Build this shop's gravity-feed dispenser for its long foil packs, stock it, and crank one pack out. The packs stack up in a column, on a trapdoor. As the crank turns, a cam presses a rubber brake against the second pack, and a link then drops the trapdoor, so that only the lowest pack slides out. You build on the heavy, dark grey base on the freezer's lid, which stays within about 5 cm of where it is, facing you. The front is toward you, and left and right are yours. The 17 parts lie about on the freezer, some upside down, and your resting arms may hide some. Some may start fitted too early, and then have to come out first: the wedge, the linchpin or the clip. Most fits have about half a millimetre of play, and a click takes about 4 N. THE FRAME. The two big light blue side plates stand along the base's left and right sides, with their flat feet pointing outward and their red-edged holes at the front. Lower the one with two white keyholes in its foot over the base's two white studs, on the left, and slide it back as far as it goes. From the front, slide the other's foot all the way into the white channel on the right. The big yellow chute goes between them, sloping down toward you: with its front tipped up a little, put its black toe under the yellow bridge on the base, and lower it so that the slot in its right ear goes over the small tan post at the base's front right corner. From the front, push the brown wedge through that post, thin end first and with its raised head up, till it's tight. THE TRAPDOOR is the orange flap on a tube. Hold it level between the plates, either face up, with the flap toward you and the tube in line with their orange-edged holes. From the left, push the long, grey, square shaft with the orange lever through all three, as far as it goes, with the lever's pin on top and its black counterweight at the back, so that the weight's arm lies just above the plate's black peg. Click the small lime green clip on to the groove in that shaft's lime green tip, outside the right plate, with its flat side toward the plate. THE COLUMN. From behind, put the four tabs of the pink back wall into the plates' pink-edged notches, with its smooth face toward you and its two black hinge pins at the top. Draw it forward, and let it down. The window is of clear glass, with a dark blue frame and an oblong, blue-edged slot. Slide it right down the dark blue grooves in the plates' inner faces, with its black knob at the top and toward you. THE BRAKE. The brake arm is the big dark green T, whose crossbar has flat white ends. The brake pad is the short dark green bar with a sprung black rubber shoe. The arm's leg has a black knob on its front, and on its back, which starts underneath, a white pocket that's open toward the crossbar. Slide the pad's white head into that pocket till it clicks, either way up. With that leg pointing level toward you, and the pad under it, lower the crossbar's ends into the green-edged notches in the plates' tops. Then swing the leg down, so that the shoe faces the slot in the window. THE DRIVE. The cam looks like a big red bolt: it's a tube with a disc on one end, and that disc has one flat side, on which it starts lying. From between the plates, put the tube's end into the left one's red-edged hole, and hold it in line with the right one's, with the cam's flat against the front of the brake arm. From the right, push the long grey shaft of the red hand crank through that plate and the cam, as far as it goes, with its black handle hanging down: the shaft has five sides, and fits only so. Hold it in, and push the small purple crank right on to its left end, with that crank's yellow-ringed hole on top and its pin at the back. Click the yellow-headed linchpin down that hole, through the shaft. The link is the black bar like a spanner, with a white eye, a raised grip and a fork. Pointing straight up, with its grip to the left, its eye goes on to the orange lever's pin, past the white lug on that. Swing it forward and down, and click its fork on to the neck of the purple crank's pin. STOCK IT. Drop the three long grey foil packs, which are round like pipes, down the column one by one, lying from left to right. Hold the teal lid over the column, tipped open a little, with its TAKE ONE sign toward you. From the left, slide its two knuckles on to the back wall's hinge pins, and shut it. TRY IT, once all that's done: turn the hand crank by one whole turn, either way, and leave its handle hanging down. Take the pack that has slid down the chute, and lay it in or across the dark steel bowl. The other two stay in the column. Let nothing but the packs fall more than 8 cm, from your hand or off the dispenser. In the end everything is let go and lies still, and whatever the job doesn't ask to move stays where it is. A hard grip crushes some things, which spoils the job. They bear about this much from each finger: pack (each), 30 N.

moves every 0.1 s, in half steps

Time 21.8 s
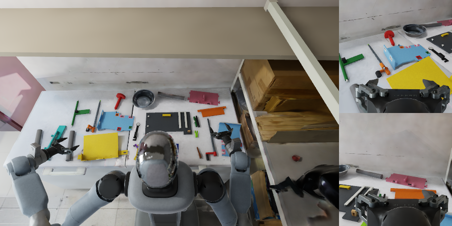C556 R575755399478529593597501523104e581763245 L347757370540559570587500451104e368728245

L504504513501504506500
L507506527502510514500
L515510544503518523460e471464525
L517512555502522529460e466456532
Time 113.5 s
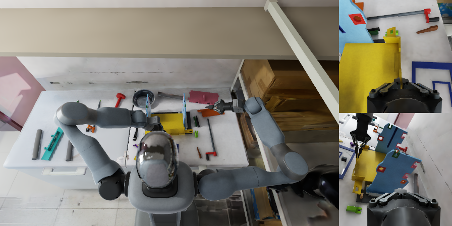C556 R555737419424554536510456589000e627692303 L493778390552585510501511401006e390656351

L497514506
L498512504504500501496
L497510506
L498510504504500501496
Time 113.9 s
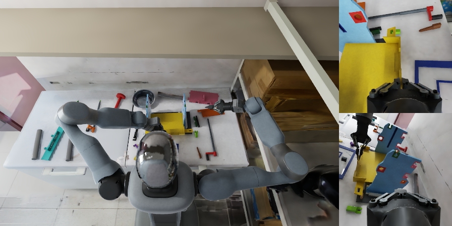C556 R555737419424554536510456589000e627692303 L493780391552585513501514401006e391657352

L498512504
L498514504504500502496
L498512504
L498506502
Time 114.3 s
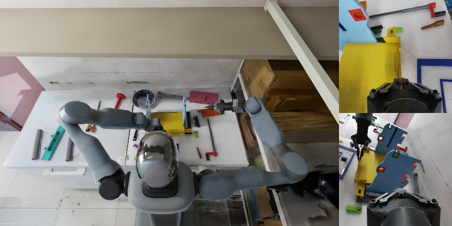C556 R555737419424554536510456589000e627692303 L493781393551585515501516401006e391658353

L498504500
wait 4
L498504502502500500496
L498508504
L498510502502502498496
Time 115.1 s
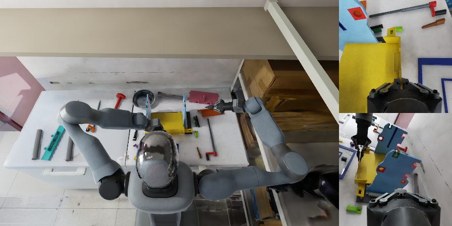C556 R555737419424554536510456589000e627692303 L493783393551584515500518402006e392658354

L498510502
L499506508
L500502514502500500496
L498502516
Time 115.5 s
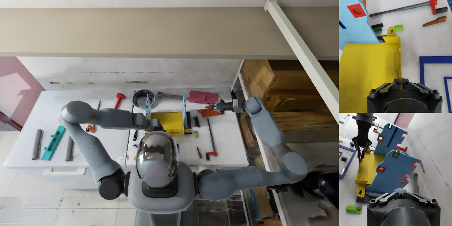C556 R555737419424554536510456589000e627692303 L492784395552584516500519402006e392659355

L500502514
L500506512504498501496
L501508508508500501496
L500510500506500499496
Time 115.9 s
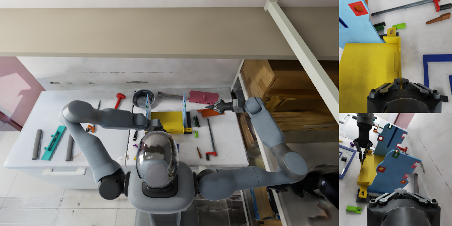C556 R555737419424554536510456589000e627692303 L492785397551584519500522402006e393660356

L500510498506500499496
L500510498506500501496
L500512498506500501496
L500514498508500499496
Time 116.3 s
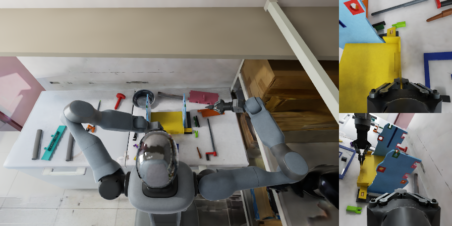C556 R555737419424554536510456589000e627692303 L492788397551583523500527404006e393662357

L500514498510500499496
L498512498508500501496
L498512498508500501496
L500514498508500501496
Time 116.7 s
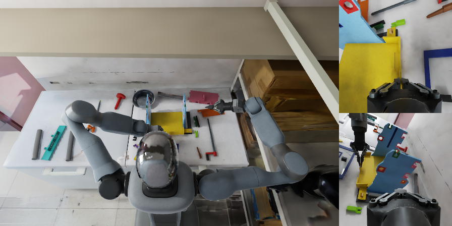C556 R555737419424554536510456589000e627692303 L492790396551581527500532405006e393663358

L500514498508500501496
L498508500e494514503
L498506500504500501496e492514503
L500506500504500499496
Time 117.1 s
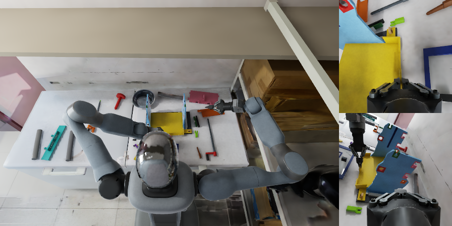C556 R555737419424554536510456589000e627692303 L492792396551580531500536407006e393666359

L500508500506500499496
L500508500
hold
hold
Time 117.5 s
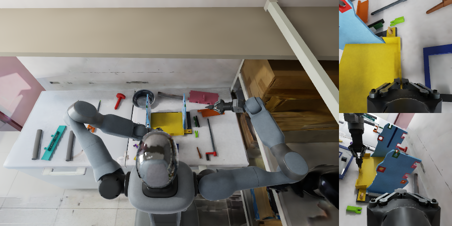C556 R555737419424554536510456589000e627692303 L493793396551579533500538408006e393667360

L500500500
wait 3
R499504494505494495500 L500500500500500500514
R496510485509490489500 L500500500500500500512
R483522472508482481534 L494492497500500500509
R477532461509476477534 L489484495
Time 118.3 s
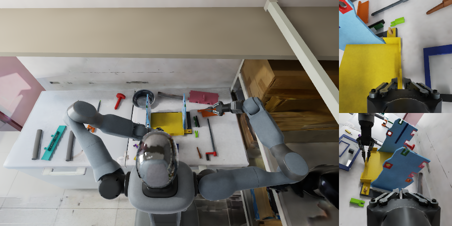C556 R554741415427561532497451587016e627692303 L492792396552579533500539408016e392666359

R475534457509472477526 L479472487
R476536455507472477509 L474468481
R477536455507472477500 L472464480
R478536453507470477500 L472464480
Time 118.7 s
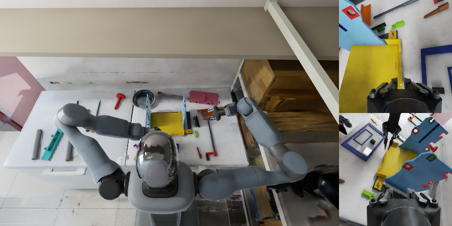C556 R550749407434572522471449581034e627691304 L488785394552579533500539408016e387662352

R480536453505470476500 L483480488
R479536455505472476500 L493494493
R481536455507472477500e499504508 L497502496
R482536451507470477500e499506508 L496502498
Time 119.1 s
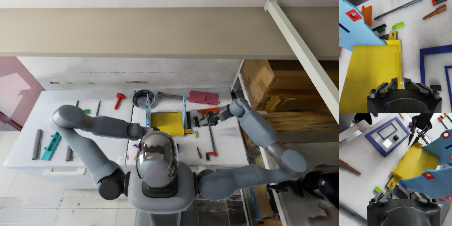C556 R548755399443581514449452571034e626690306 L487783393552579533500539408016e385660350

R484536452507470477500 L496502498
R486536452505470476500 L496502498
R486532452505470478500
R488532452505470478500
